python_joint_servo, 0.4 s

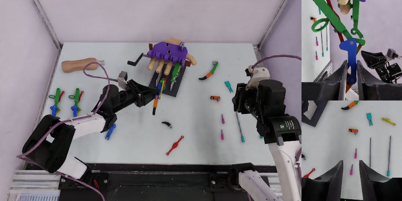R joints 6 47 61 -48 1 1, 242 -283 268, 83 7 -55, 9 -100 0, 27. L joints -28 86 34 47 25 -90, 307 18 213, 58 -81 -6, 6 -3 100, 14. Camera -174 18 958, 51 2 -86, 2 -100 -1
right.servo_j([0.100, 0.816, 1.071, -0.842, 0.011, 0.011])
right.gripper.move(0.027)
left.servo_j([-0.495, 1.496, 0.588, 0.829, 0.443, -1.563])
left.gripper.move(0.014)

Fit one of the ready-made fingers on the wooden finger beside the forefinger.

right.gripper.move(0.028)
left.servo_j([-0.512, 1.390, 0.499, 0.813, 0.427, -1.565])
left.gripper.move(0.000)
